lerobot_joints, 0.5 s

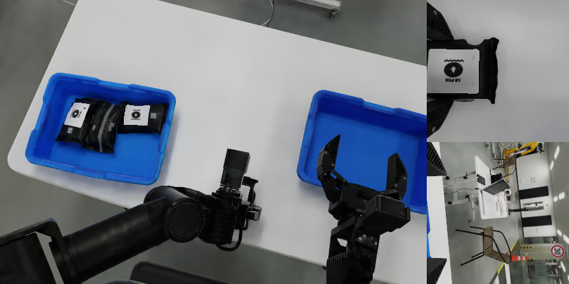R joints 24 -5 6 -111 -9 -1 -8, 452 -213 282, 98 -3 -18, -4 -99 -9, 103. L joints -15 12 -52 -78 75 32 54, 315 -12 19, 26 -9 -96, 0 -100 9, 79. Camera 152 -1 1013, 29 8 -95, 25 -97 0
{"right_j1.pos": 23.8, "right_j2.pos": -4.9, "right_j3.pos": 5.6, "right_j4.pos": -110.6, "right_j5.pos": -8.6, "right_j6.pos": -1.3, "right_j7.pos": -7.9, "right_grip.pos": 100, "left_j1.pos": -14.8, "left_j2.pos": 11.5, "left_j3.pos": -52.2, "left_j4.pos": -78.0, "left_j5.pos": 75.2, "left_j6.pos": 32.3, "left_j7.pos": 54.1, "left_grip.pos": 77}

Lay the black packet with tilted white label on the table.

{"right_j1.pos": 23.8, "right_j2.pos": -4.9, "right_j3.pos": 5.6, "right_j4.pos": -110.6, "right_j5.pos": -8.6, "right_j6.pos": -1.3, "right_j7.pos": -7.9, "right_grip.pos": 100, "left_j1.pos": -14.0, "left_j2.pos": 13.2, "left_j3.pos": -51.6, "left_j4.pos": -83.6, "left_j5.pos": 77.5, "left_j6.pos": 34.3, "left_j7.pos": 58.7, "left_grip.pos": 85}
